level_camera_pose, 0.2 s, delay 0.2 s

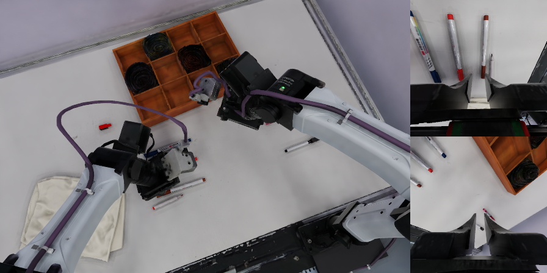R 100 627 234, -24 93 27, 30 -20 93, 21. L -120 723 70, 44 90 -4, 34 -20 -92, 31. Camera 755, 0 96 27, 100 0 0
R525657309476593527530480593021 L470681267544590496534480408031

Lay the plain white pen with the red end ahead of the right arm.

R519658303475594523522482596020 L455672275537593502538487409032
